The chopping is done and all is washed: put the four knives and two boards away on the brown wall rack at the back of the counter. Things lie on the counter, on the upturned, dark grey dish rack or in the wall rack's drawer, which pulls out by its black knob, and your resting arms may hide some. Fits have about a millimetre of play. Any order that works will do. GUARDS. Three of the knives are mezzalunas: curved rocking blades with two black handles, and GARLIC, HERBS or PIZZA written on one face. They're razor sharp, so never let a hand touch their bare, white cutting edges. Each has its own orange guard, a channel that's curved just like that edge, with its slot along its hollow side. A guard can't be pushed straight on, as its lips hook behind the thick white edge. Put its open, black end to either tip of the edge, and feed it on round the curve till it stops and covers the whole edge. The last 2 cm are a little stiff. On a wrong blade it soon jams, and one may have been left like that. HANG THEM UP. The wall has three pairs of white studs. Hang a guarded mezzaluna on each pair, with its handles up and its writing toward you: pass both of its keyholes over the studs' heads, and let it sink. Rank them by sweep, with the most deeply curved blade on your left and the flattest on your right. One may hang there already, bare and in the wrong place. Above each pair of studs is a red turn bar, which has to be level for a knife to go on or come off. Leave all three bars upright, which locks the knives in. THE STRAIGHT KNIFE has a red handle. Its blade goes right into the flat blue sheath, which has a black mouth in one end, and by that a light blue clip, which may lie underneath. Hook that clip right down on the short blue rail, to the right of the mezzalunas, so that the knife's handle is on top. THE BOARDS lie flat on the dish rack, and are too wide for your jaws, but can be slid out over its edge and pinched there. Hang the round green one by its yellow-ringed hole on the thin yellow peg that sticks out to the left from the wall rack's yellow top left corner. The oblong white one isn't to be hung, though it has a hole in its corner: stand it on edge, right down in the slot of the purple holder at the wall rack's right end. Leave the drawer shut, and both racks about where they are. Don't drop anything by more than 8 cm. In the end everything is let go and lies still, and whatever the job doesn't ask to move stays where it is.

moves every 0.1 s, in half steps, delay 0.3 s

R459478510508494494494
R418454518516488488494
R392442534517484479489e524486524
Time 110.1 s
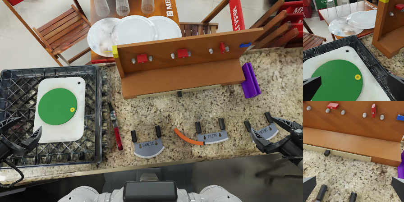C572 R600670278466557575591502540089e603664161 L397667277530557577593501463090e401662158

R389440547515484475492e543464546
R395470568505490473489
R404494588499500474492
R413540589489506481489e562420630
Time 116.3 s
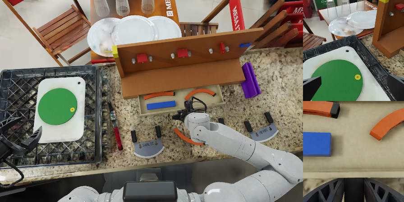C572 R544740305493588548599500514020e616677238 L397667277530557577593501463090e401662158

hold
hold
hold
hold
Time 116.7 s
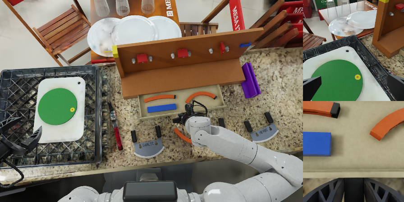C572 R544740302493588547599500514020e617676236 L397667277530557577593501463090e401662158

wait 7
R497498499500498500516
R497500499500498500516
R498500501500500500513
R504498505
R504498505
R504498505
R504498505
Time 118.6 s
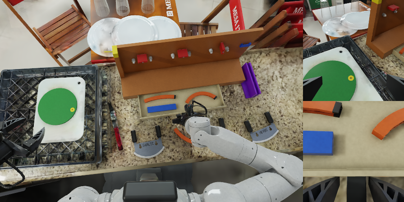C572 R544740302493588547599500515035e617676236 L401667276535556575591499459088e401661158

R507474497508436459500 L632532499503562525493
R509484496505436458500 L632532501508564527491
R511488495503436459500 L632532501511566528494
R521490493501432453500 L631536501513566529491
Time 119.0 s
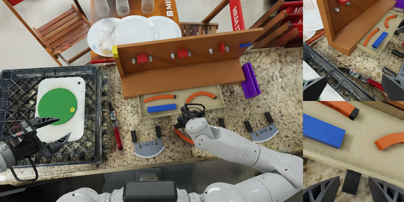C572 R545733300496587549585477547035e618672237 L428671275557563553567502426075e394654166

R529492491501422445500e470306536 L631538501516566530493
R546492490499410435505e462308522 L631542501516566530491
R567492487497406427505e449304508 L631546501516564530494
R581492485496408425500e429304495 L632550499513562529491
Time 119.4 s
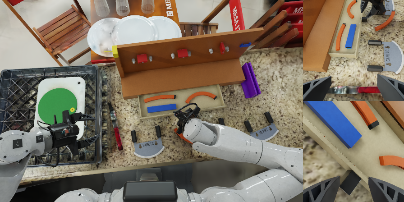C572 R543731300494586551555460573035e617657241 L454678276562572531525520405064e383653188

R581492485495412427500e412316490 L631552497512562530493
R573492486493418437500e407346484 L629554498511560528491
R555492486491430451500 L626556497509558529494
R544494486490434459500 L620562498505552531491
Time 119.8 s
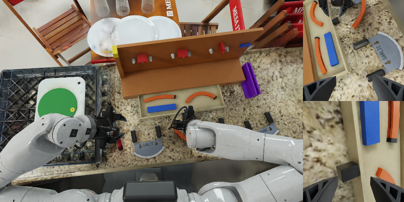C572 R547730298497588548490452587039e608629245 L479688277553584515477531408053e381656228

R542494487489434461500 L618566498503548531493e647444633
R545494488487434462500 L615570500502540534493e661434606
R548492489486432465500 L607570508505534535500
R551492487483432468500e465470477 L604576510503524536500
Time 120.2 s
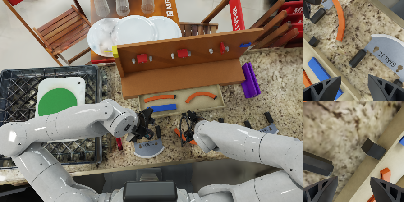C572 R556728295502591542431471566039e591605241 L504701278537593502438526426041e403655265

R556494487479434470500e479480479 L598584508501514535500
R578494484471444480500 L578576508502504528500e654472508
R602494482464454488500 L560566505504496522500e623474494
R614492498447472496500 L527532512506496513500
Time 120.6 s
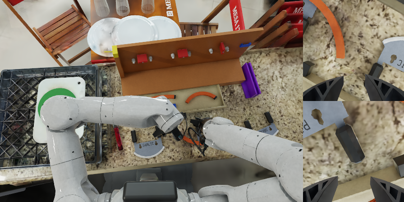C572 R565728292504595532402497522039e581597237 L525717280513599498421509440036e437646280

R608492510431486499500 L510510502
R580498531442490498500
R547508536454492501500 Le506478495
R519508522477496502500 Le506478495
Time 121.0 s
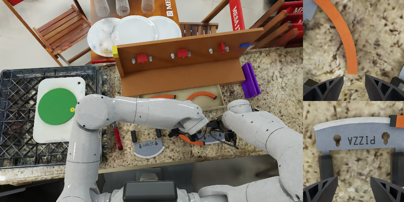C572 R584726287504600497401504489039e582599239 L535727281500600499420500439036e458643281

R504506514e490510520 L498498505
Re484496509
R504500498
hold
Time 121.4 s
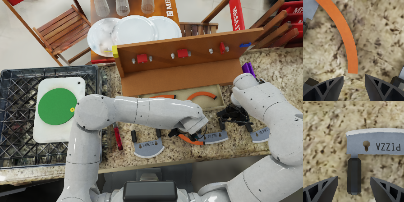C572 R593727292504596471401500484039e585609253 L535727282500600500421500439036e458641281

hold
hold
hold
hold
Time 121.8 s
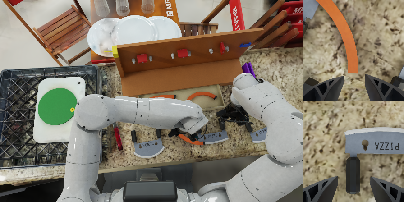C572 R593727292505596471401500483039e584609254 L535727282500600499421500439036e458641281

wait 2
R501526497495502498500 L500524500503500501500
R501554493489502496500 L501548502503498503500
R500564485492500497500 L497562499
R500560485495500498500e462526546 L498560501500498504500
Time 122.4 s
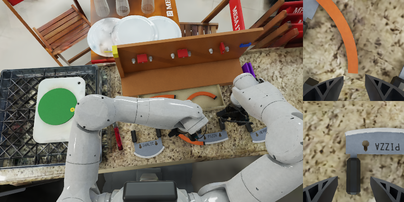C572 R593728292505595470401500484039e583610255 L535728282500600500421500439036e459642281

R501546482e455518541 L498548501e513520500
R509532485 L500536500
R504520489 L499522498
R500512491e476506515 L499516498
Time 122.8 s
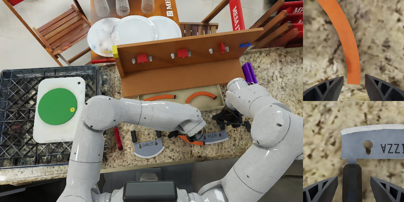C572 R593739290505594466401500485039e580615263 L535738282498600501421499438036e461646281

R498506496e475502512 L500508500
hold
R499500498500500500460 L501500502502500499464
R500500500500500500460 L501500502502500499464
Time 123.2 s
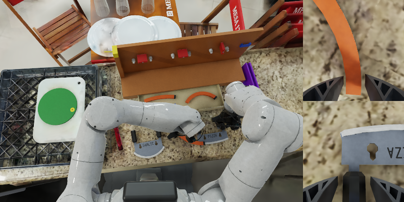C572 R593744288506594465401500485039e575617266 L535743282498600501421499438036e463648281

R500500500500500500475 L498500501500500500479
R500500500500500500476 L498500501500500500483
R500500500500500500476 L498500501500500500483
R500500500500500500476 L500500500500500500483
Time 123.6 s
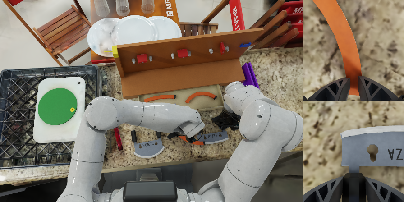C572 R594744288507593465401501484024e574617267 L535743282498600501421499438017e463649281

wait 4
L498500501
L495500504500502500490
L493500508500506500490
L487500510500510500490
L482500513501510502490
L481500515501512502490
L480498518500514500490
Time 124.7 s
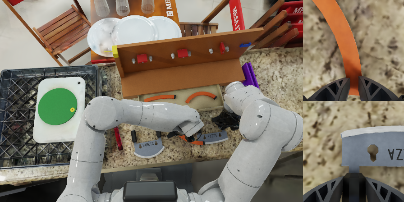C572 R594744288506593465401501485024e574617267 L534743283499600501419500441017e462648281

L478498519500514500490
L481498520500514500490
L482498519500514500490
L485498516501510502490
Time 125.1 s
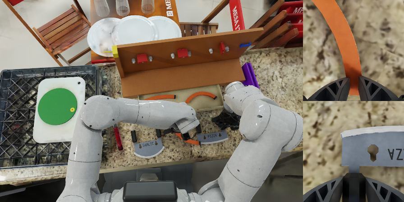C572 R594744288506593465401501485024e574617267 L530743286498600501414499449017e459647282

L490496511501506502490
L496498506
L498498505
hold
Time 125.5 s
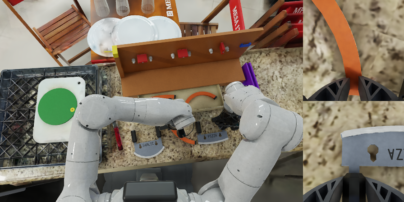C572 R594744288507593465401501484024e574617267 L527743289498600501410499457017e456646282

hold
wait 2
R500500500500500500520 L494456511
R500500500500500500520 L490412522501500497490
R496494502500500500516 L491382542517500479490
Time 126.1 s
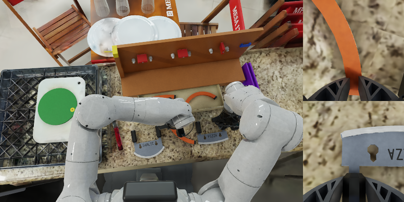C572 R594744288507593465401501484024e574617267 L527743290498600502410499457017e455645281

R497490503e470496507 L483376554530500464490
R521464517e478490499 L475378560544500451490
R550444528500498500500 L472384559553500443490
R583444537503492501500 L467398548554502444490
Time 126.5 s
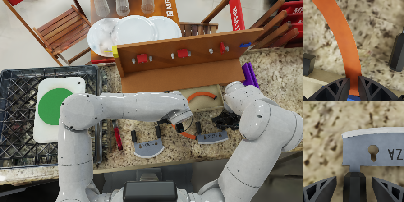C572 R594743288507593465401501484042e574617267 L525725295507599508410510458017e445637279

R602454535505490502500e532506492 L466406546555502448490
R611464530505490502500e527518501 L466414542559502451490
R618468527503488501500 L465420538560504453490
R618478523503488501500 L465428534560506457490
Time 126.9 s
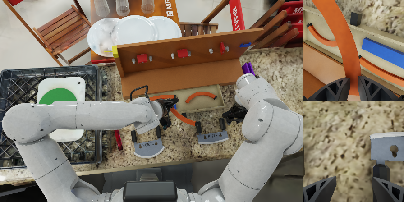C572 R606733293508593465402500479042e575616266 L521702308544578544423558474017e415634269

R618482523504486500500 L461434535561504461490
R617488521503488501500 L460438534564506466490
R620490517503490501500 L460442534566508472490
R599504509502494499500 L458440537570510479490
